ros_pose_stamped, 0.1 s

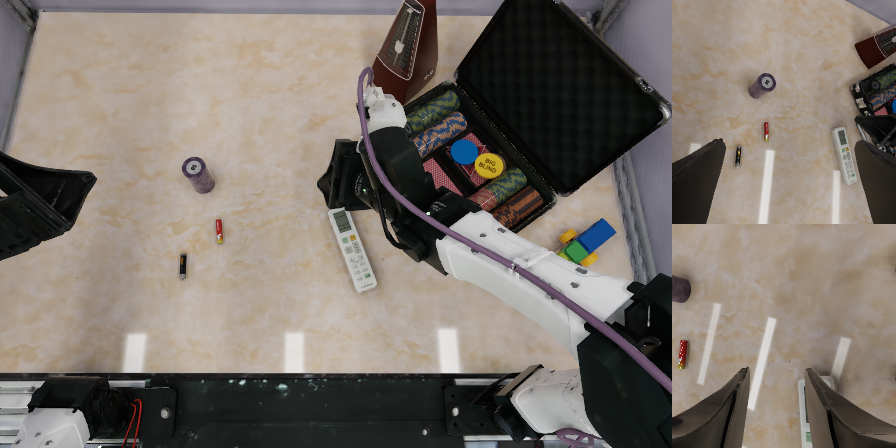R 341 -39 107, 67 46 -59, 24 -88 -42, 41. L 236 265 322, 89 -14 -44, 10 -88 47, 93. Camera 45 -30 779, 31 -1 -95, -1 -100 1
right_pose: {position: {x: 0.3407, y: -0.0390, z: 0.1071}, orientation: {x: -0.891, y: -0.027, z: -0.381, w: 0.246}}
right_gripper: {position: 0.0408}
left_pose: {position: {x: 0.2362, y: 0.2649, z: 0.3216}, orientation: {x: 0.831, y: 0.167, z: 0.498, w: 0.184}}
left_gripper: {position: 0.0934}

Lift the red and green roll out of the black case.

right_pose: {position: {x: 0.3302, y: -0.0945, z: 0.1168}, orientation: {x: -0.935, y: 0.115, z: -0.291, w: 0.169}}
right_gripper: {position: 0.0403}
left_pose: {position: {x: 0.2362, y: 0.2648, z: 0.3218}, orientation: {x: 0.831, y: 0.167, z: 0.498, w: 0.184}}
